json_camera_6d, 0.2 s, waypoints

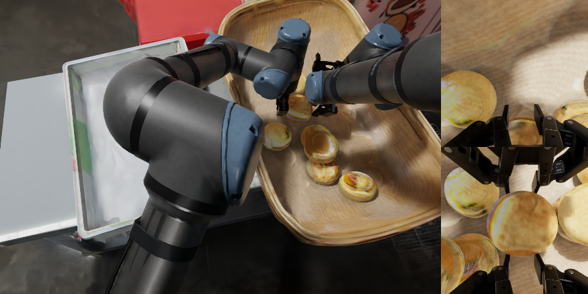R 302 -123 988, -26 43 86, 7 -89 46, 38. L 191 -126 1000, 6 46 88, 6 -88 46, 39. Camera 894, -1 -45 -89
{"right": {"position": [0.302, -0.123, 0.988], "rotation": [-0.963, -0.177, -0.205, 0.066, -0.886, 0.459], "gripper": 0.038}, "left": {"position": [0.191, -0.126, 1.000], "rotation": [-0.996, -0.030, 0.078, 0.063, -0.885, 0.461], "gripper": 0.039}}

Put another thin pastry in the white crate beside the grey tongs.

{"right": {"position": [0.302, -0.125, 0.985], "rotation": [-0.962, -0.177, -0.206, 0.065, -0.886, 0.459], "gripper": 0.038}, "left": {"position": [0.192, -0.130, 0.993], "rotation": [-0.996, -0.030, 0.082, 0.064, -0.887, 0.458], "gripper": 0.039}}
